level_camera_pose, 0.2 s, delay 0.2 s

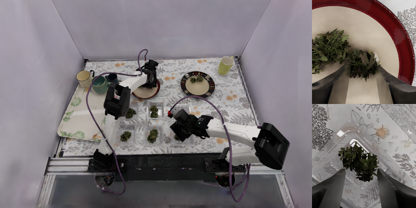R 118 893 342, -33 88 33, 72 0 70, 47. L -62 921 691, 1 85 53, 100 -1 0, 36. Camera 944, -2 86 51, 100 2 0
R530723336467588533572500570047 L485730423501585553600499500036

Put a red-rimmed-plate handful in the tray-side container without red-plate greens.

R531715336470589534573499568046 L484729422500585553600499500032
